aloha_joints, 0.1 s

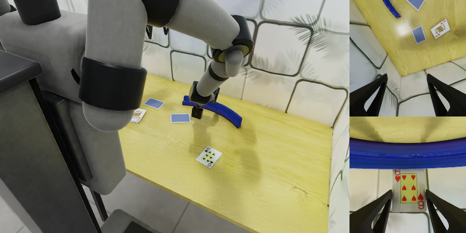R joints -64 19 -112 -69 -71 33 -31, 555 -108 92, 85 2 -52, -1 100 2, 60. L joints -97 13 -107 -40 33 -14 -70, 555 140 303, 1 0 -100, -91 43 -1, 75. Camera -262 -383 644, 68 37 -63, 48 -88 0
[-1.686, 0.219, -1.865, -0.700, 0.577, -0.244, -1.223, 0.83, -1.112, 0.338, -1.955, -1.209, -1.247, 0.570, -0.545, 0.67]

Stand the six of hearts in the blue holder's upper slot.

[-1.686, 0.219, -1.865, -0.700, 0.577, -0.244, -1.223, 0.85, -1.112, 0.338, -1.955, -1.209, -1.247, 0.570, -0.545, 0.85]
